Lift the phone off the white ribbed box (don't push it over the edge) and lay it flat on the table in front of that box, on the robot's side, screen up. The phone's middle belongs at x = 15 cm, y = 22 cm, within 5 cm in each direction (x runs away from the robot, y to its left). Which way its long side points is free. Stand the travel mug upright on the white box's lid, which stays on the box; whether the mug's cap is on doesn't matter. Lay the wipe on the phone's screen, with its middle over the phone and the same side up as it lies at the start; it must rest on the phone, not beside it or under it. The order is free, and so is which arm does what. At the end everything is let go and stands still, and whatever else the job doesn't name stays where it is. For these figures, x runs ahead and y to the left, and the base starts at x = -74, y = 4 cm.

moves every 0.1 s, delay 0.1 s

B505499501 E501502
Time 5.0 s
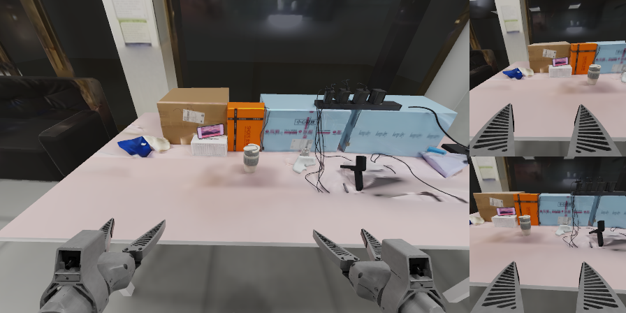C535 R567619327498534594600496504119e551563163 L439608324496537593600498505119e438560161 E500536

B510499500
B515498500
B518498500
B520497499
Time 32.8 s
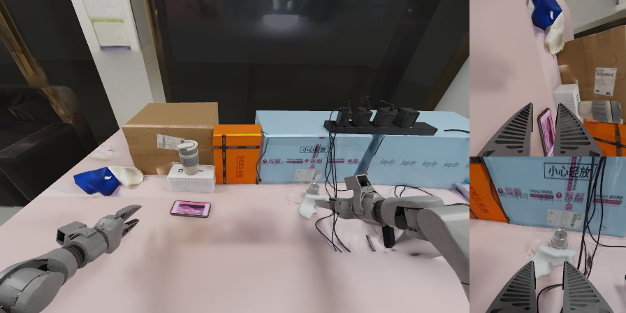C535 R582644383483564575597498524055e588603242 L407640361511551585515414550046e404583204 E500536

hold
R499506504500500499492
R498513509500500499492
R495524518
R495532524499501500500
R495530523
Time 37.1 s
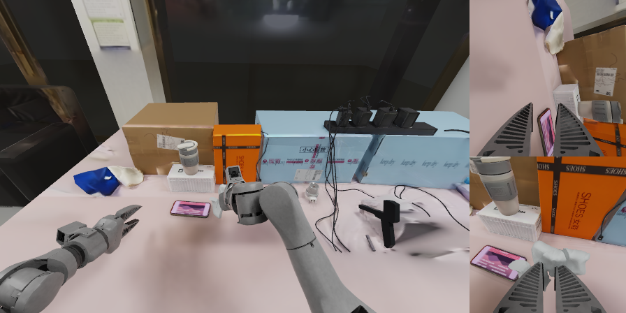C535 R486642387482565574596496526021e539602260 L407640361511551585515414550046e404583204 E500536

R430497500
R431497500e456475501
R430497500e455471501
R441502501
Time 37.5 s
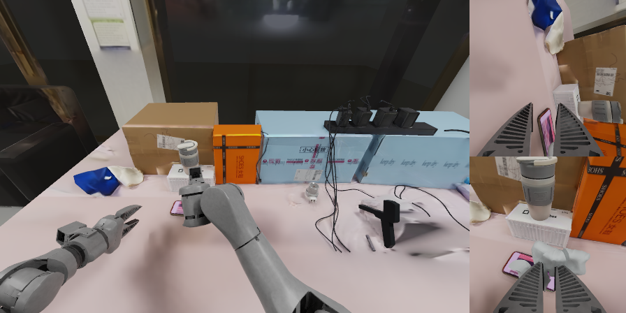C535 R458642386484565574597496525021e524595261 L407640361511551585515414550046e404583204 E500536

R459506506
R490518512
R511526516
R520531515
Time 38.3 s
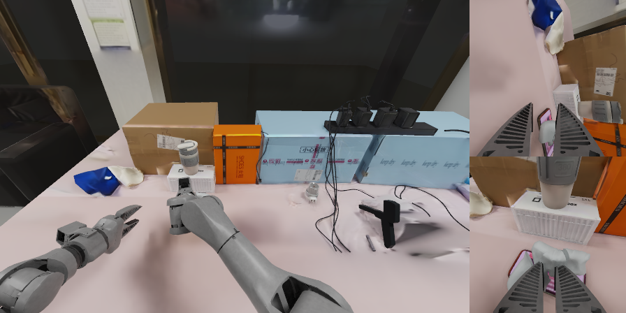C535 R449658391482565574597497525021e521592265 L407640361511551585515414550046e404583204 E500536

R502501502
R502500502
R502500502
R502500502
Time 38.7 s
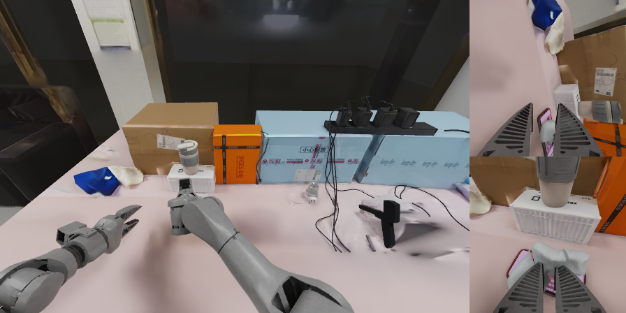C535 R450658391482565574597497525021e521592265 L407640361511551585515414550046e404583204 E500536

R501499501
R501499501
Re504502502
hold
hold
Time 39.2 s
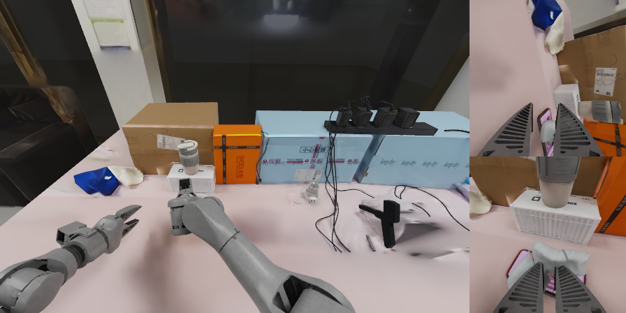C535 R450658392482565574597497526021e522592265 L407640361511551585515414550046e404583204 E500536

hold
hold
hold
hold
hold
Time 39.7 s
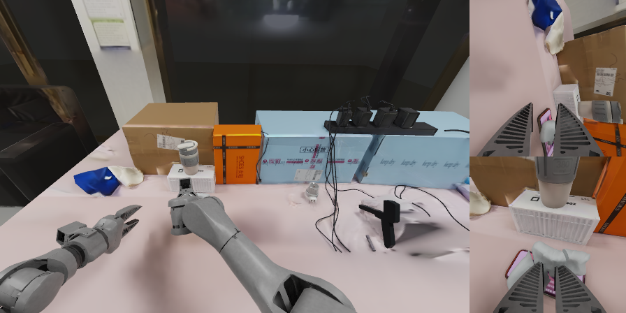C535 R450658392483565574597497525021e522592266 L407640361511551585515414550046e404583204 E500536

hold
R500500500500499500538
R500500500500499500538
R499500500500500500530
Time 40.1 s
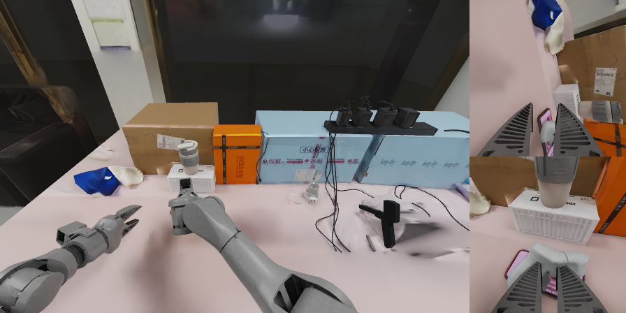C535 R450658392483565574597497525040e522592266 L407640361511551585515414550046e404583204 E500536

R498500499500500500506
hold
hold
hold
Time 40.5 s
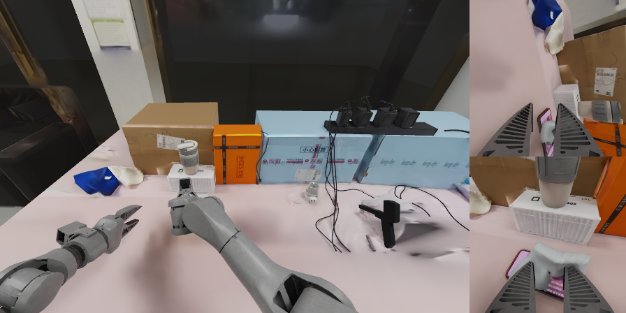C535 R450658392482565574597497526057e522593266 L407640361511551585515414550046e404583204 E500536

R501497497
R502494494
R504489486
R505484479
R504475473
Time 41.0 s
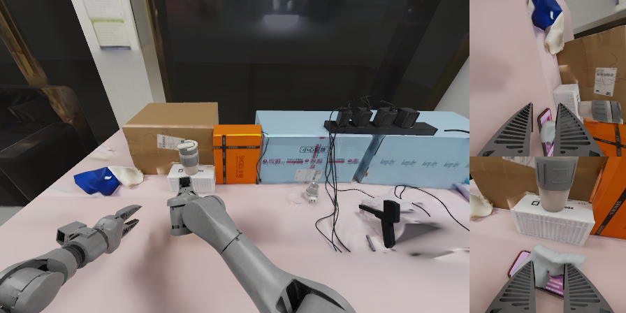C535 R451653389483564575597497525057e522594263 L407640361511551585515414550046e404583204 E500536

R505469470
R503468472
R503470475
R501478482e487494480
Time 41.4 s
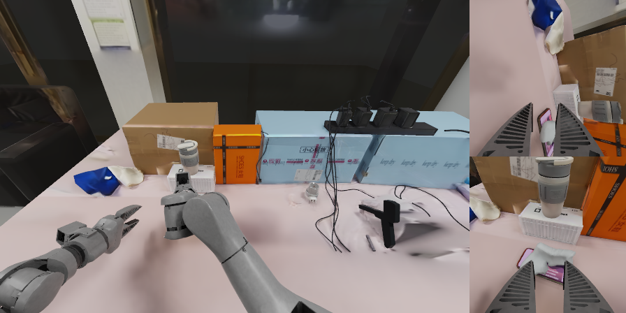C535 R454640379483564575597496525057e521595256 L407640361511551585515414550046e404583204 E500536

R500487488e487493484
R500496492
R500500497
R502502499
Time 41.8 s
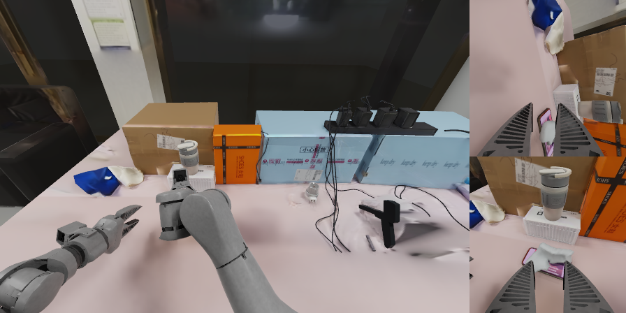C535 R453635375482565574597497526057e518593251 L407640361511551585515414550046e404583204 E500536

R502502499
R502502500
R502502500
hold
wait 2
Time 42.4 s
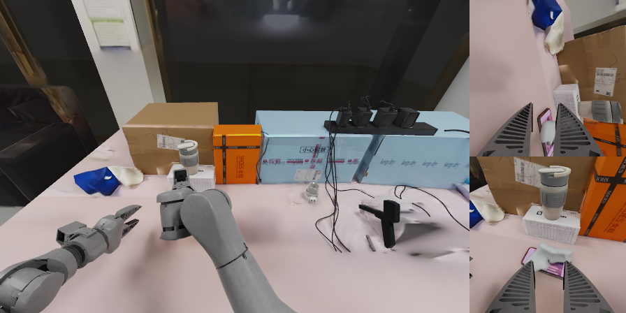C535 R454635375482565574597497526057e518593251 L407640361511551585515414550046e404583204 E500536

hold
hold
hold
hold
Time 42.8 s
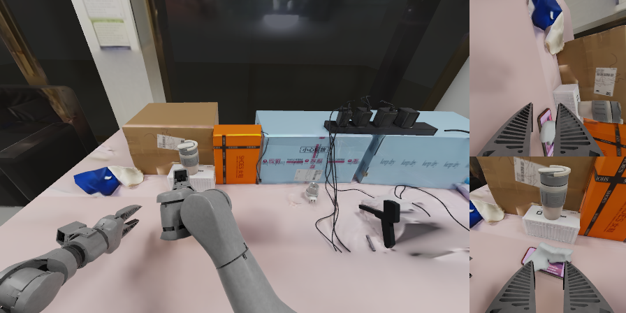C535 R454635375483565574597497526057e518593251 L407640361511551585515414550046e404583204 E500536

hold
hold
hold
hold
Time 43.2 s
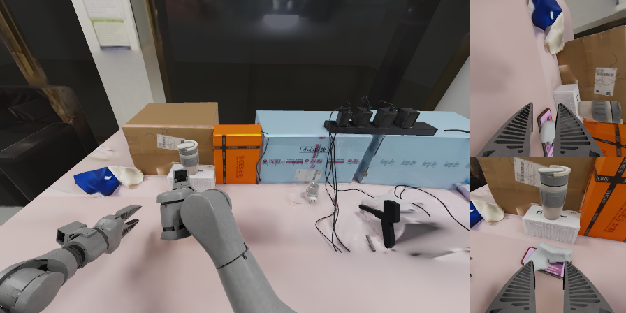C535 R454635375483565574597497526057e518593251 L407640361511551585515414550046e404583204 E500536

hold
hold
hold
hold
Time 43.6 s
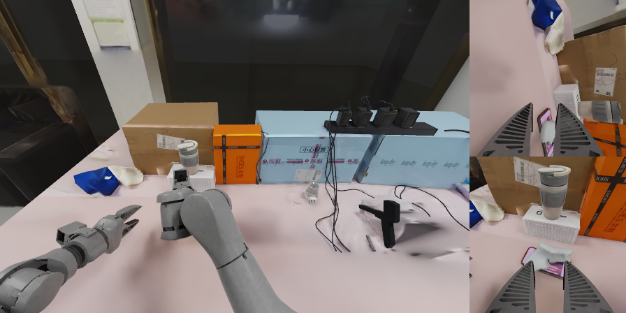C535 R454635375483565574597497526057e518593251 L407640361511551585515414550046e404583204 E500536

done
